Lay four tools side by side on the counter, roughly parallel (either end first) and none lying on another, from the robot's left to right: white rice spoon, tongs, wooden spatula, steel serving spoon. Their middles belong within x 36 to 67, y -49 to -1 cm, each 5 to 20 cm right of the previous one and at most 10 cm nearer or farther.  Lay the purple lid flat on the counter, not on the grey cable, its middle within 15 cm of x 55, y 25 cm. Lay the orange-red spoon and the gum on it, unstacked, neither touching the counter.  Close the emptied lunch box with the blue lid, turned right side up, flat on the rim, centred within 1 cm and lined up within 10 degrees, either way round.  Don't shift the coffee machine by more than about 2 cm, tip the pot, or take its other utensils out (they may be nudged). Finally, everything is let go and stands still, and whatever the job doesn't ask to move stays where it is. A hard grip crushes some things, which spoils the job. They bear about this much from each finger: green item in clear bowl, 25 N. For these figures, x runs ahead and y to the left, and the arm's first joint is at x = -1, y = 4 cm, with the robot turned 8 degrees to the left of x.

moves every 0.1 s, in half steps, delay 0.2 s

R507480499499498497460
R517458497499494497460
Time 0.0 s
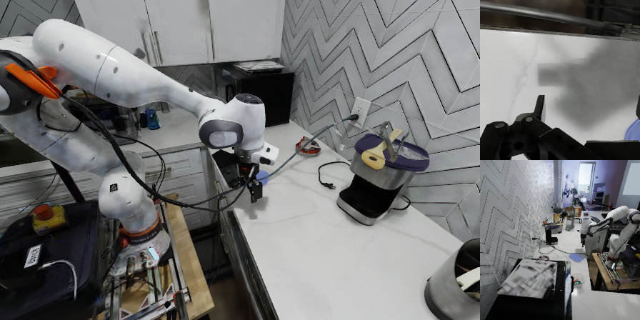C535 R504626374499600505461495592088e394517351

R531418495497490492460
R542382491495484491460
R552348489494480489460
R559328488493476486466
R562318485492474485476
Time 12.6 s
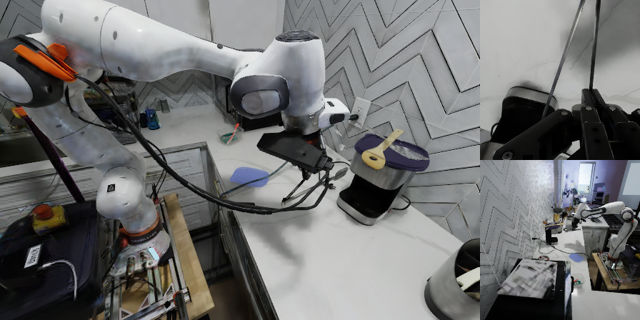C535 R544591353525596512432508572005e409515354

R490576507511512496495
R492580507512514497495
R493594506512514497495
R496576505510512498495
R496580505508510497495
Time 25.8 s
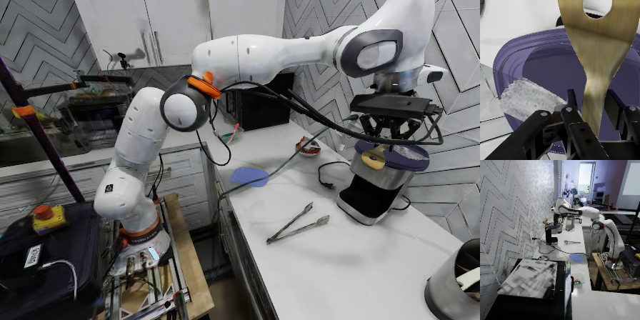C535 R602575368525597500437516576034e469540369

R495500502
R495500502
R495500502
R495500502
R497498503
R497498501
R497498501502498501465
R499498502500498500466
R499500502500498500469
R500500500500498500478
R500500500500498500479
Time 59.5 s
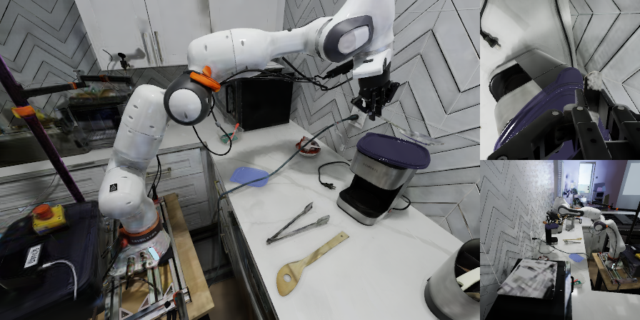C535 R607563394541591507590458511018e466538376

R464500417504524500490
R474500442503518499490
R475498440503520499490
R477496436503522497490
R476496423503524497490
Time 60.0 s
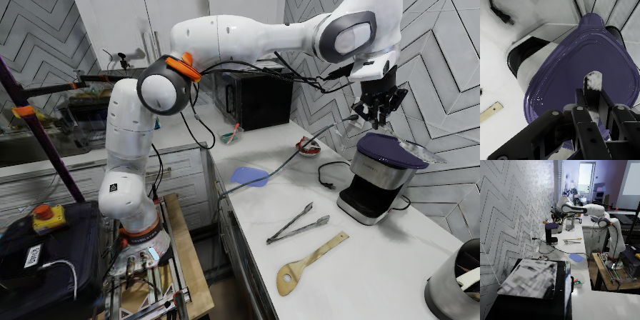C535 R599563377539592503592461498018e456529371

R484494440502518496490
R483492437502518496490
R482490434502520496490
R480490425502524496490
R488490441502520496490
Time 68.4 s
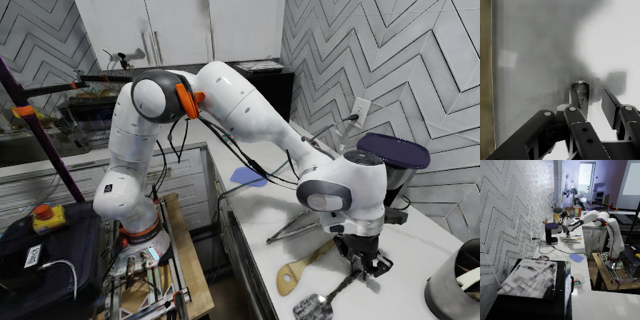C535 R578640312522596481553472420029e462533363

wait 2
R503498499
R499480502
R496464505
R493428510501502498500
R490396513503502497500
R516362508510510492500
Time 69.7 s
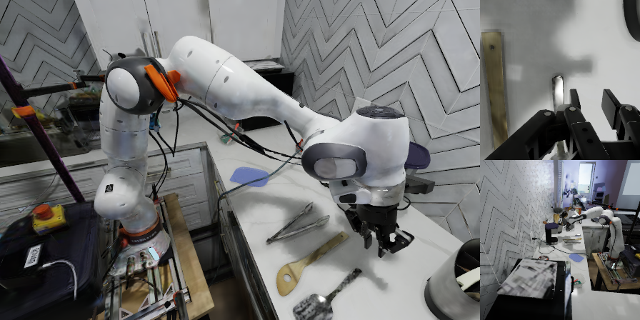C535 R583608314529595488544476414029e455528361

R670436453524524478500
R686486445520522481500
R671526449516518485500
R655544455512514488500
R623542469510510492500
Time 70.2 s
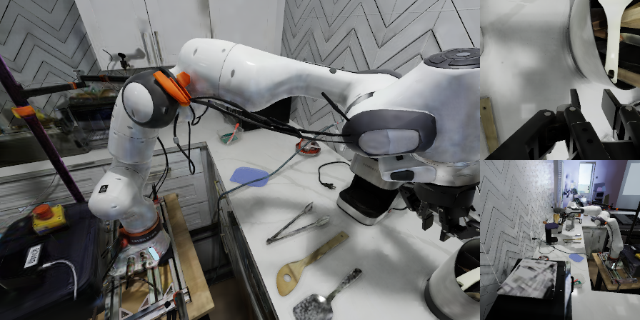C535 R604590307542591498527485405029e465537355

R595528480508506493500
R566516491505502494500
R545508499504500495500
R531506505
R523508506
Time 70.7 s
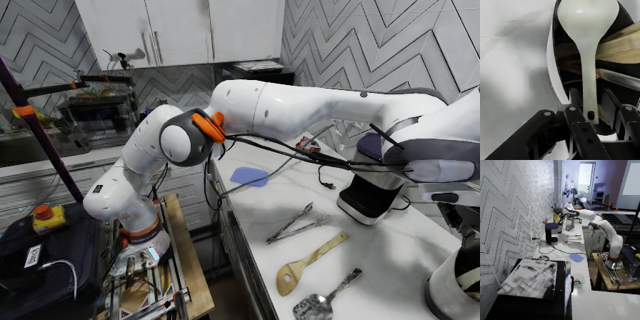C535 R618594302545589498521487403029e478553348

R520512505
R518514504
R515512500
R513504501
R509496504
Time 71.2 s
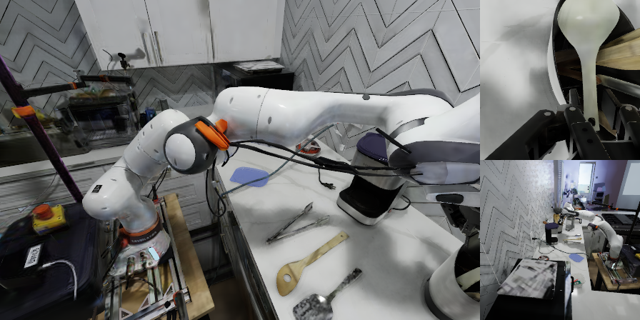C535 R619596302545589499522489403029e480556346

R504490506
R500490504
R497494503
hold
R496502500
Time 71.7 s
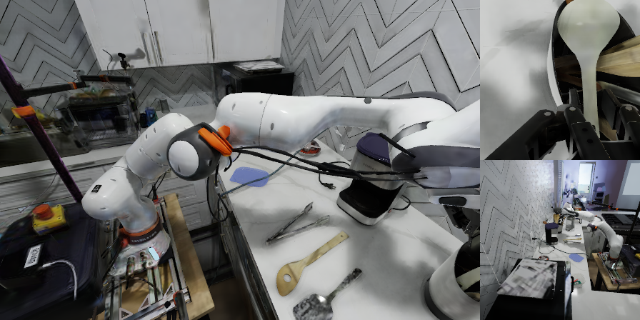C535 R621595302546589500522488403029e481559345

R496502500
R496502500
R496502500
R496502500
R496502500
R496502500
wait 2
R497496501
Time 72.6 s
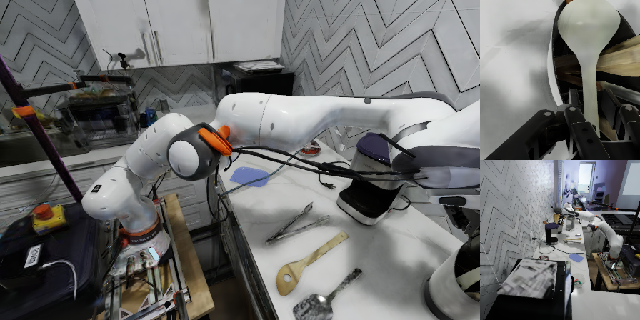C535 R621596302546589500522489403029e481558345

R497496501
R499496502
hold
hold
hold
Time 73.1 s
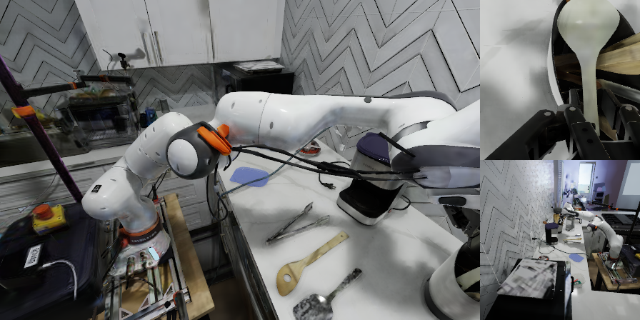C535 R620595302546589500522489403029e480558345

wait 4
R506510492
R509520485496500498500
R518538475495500496500
R523552469495498496500
R525554470495498496500
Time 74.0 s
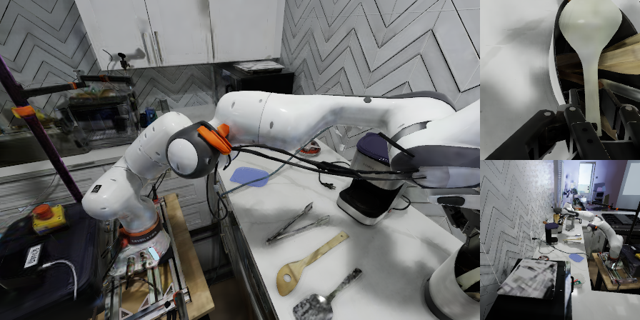C535 R620597302546589500521489403029e480558345

R523552475497496497500
R521544483
R520534490
R519526493
R516524494
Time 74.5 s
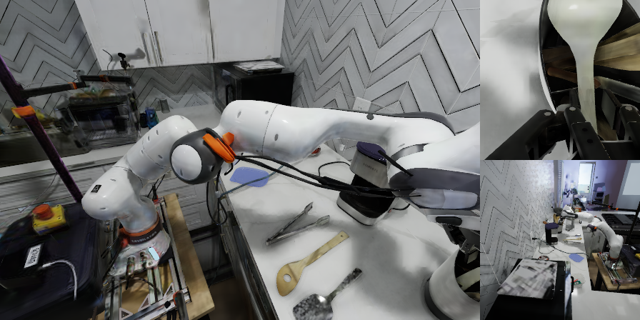C535 R622605298545589498521487403029e482561345

R515524496502498496500
R513524495
R511524494
R512524492
R512520492
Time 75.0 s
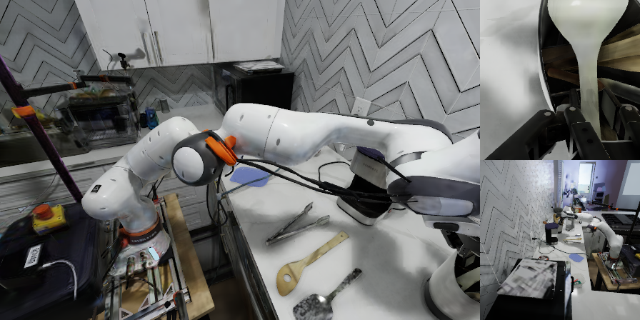C535 R622608298545589499522488403029e482562345

R511516494
R511512494
R511510496
R511510496
R511510496
R511510496
R509506495
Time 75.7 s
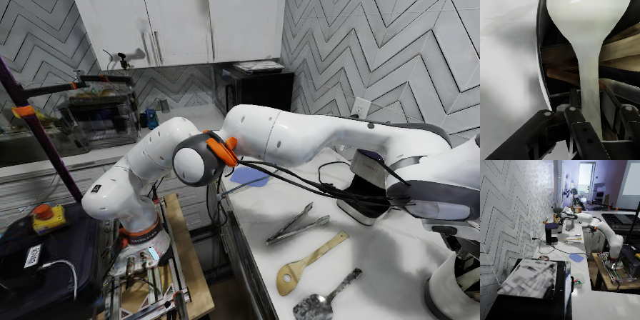C535 R623610298545589499522488403029e482562345

R506500496
R505498498
R504498500
R504498500
R504498502
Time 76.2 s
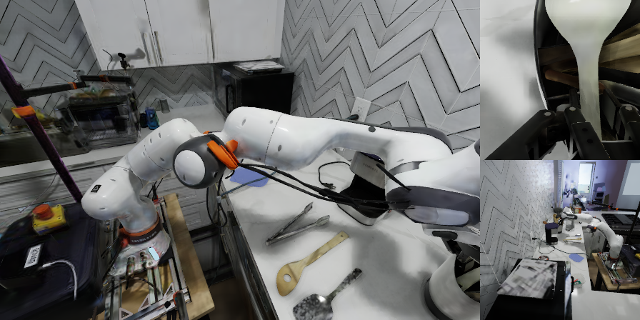C535 R623611297546589499522488403029e483563344

hold
hold
hold
hold
hold
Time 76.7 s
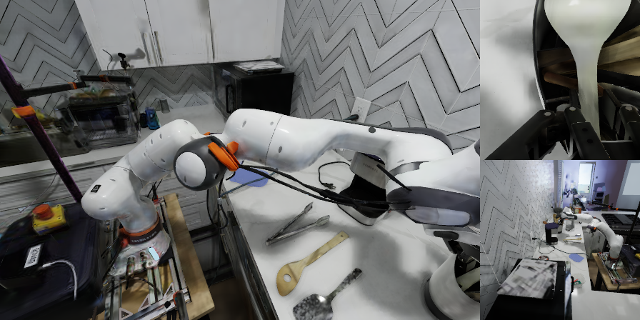C535 R624611298547588499522487403029e483564344

hold
R497500501504500502471
R497500501504500502471
R497500501504500502474
R497504505501500503482
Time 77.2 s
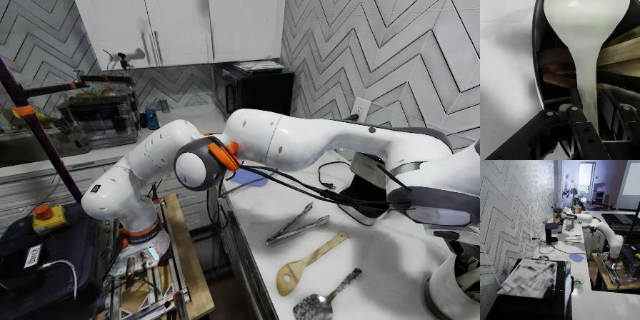C535 R624610297547588499522487403019e483564343

R498504504501500503482
R498504504501500503482
R498504504
R499504502
R499504502
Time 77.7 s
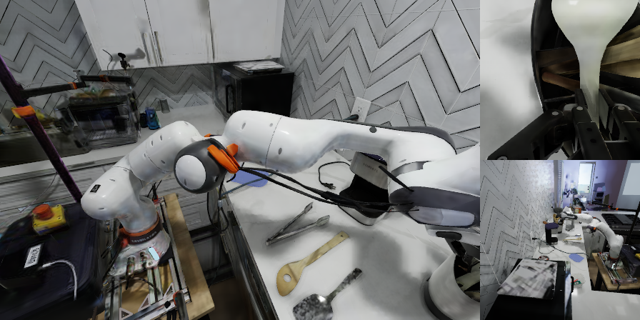C535 R624610297546589500523488403018e483565343

R499504502
R499504502
R497504501
R497504501
R497504501
R497504501
R497504501
R497504501
R497504501
R500488500498500499490
R502474501496500498490
R502452501494500495490
R503430503492500494490
R497400505490500493490
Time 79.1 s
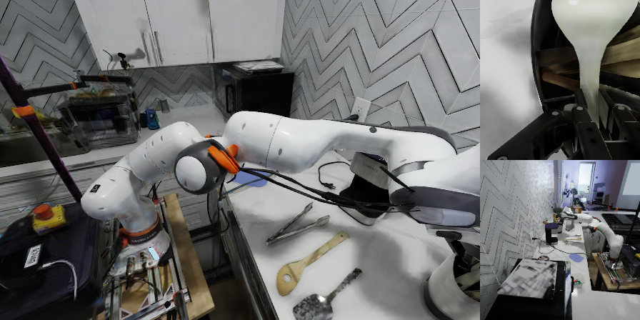C535 R624610298546589500523489403018e483565343

R490378502490502493490
R457386498491500496490
R428404493495498497490
R410426489497496501490
R393448488499494502490
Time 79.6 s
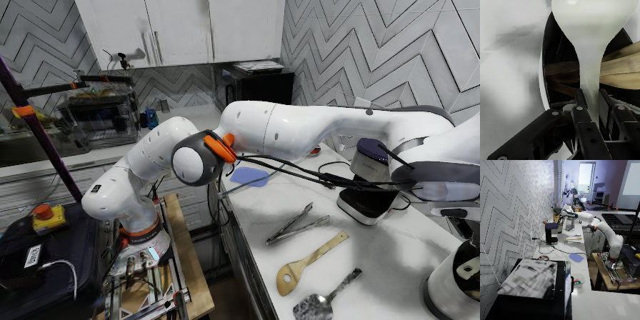C535 R623597300549587498523485404018e480558345

R382462487499492502490
R375474488497490501490
R398478492498492499490
R395478493498492499490
R393476492499490497490
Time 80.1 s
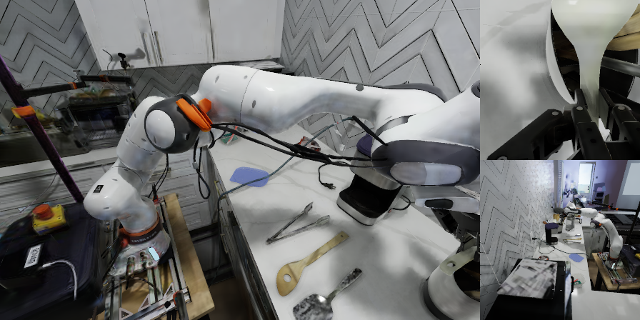C535 R607593299545589501526488404018e470542350

R386474489497490497490
R404472488497492497490
R401470489497492497490
R400470493495492496490
R391472492495490496490
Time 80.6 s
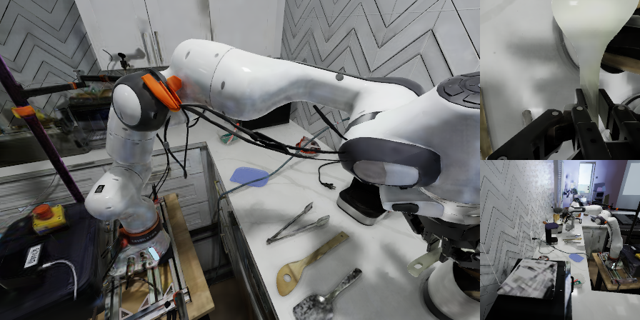C535 R592593300542590505531491405018e458531353

R412472490496492494490
R410476500498492495490
R409480506496490494490
R401484514495490496490
R421480509496492494490
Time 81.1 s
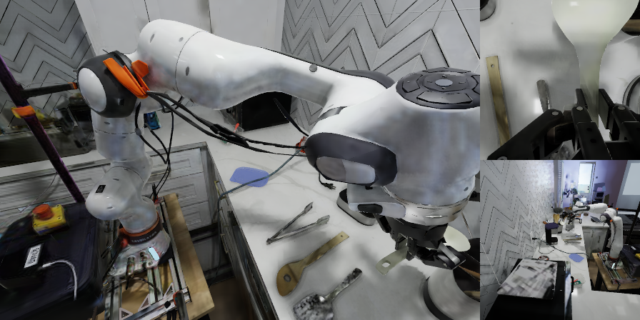C535 R576593301539592509535494407018e446523354

R424482522497492492490
R428488531497490492490
R426494541496490494490
R442490530496492494490
R448492540497492492490
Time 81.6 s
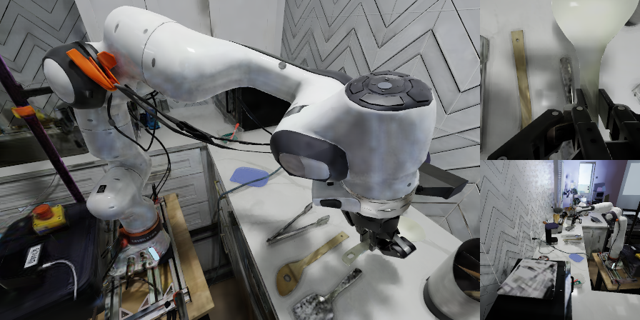C535 R563595309536593513540497409018e434518354

R454494547497494492490
R454500556497494492490
R463494542497496492490
R465494543497498492490
R464494545497498492490
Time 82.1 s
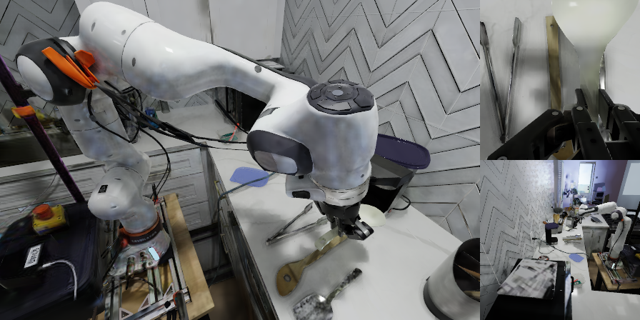C535 R554600321533593517547499412018e424516355

R460498554497498492490
R470494541497500492490
R469494543498500490490
R468494545498500490490
R465498552499498493490
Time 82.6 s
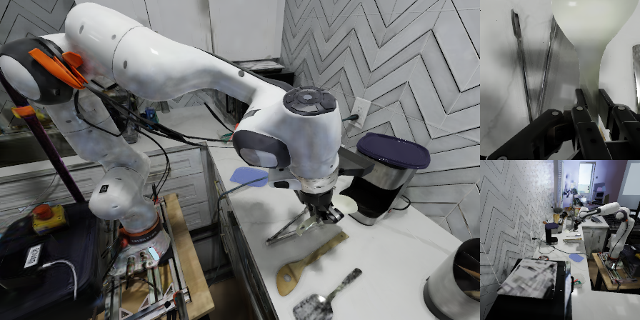C535 R547605333530594519550502414018e416515356

R473494538497500492490
R473494540498498490490
R473496545498498490490
R468500554500498491490
R477494540500500491490
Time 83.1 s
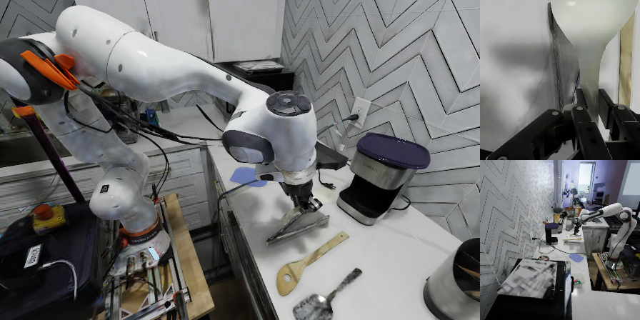C535 R539609346527594522554504416018e410514356

R477498540500500491490
R478502543500500491490
R477508549500500491490
R478522552500500491490
R482532549500500491490
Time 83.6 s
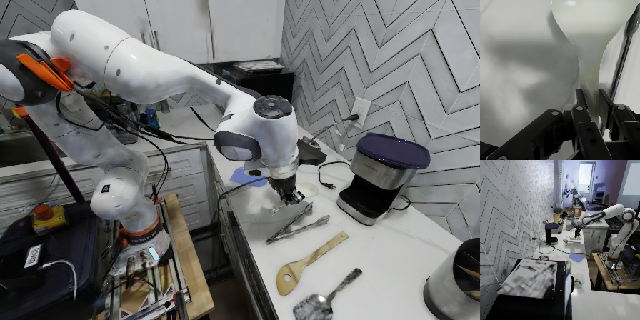C535 R532615358523594524557507418018e405515356

R489530539501502489490
R498536528501504487490
R506536520501506487490
R512536512501506487490
R517532506501506489490
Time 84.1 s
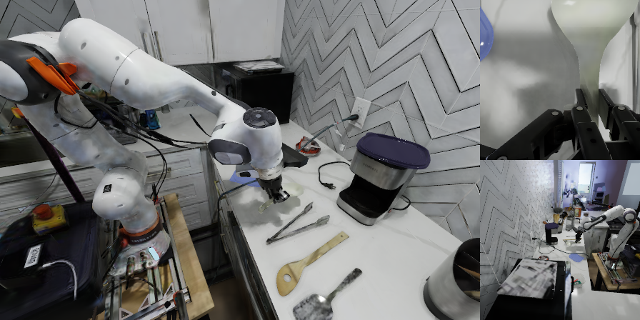C535 R526626368522595524559507420018e404515357

R524526500501504489490
R528518497501504489490
R529512494501502487490
R531500490501502487490
R529498489501502489490
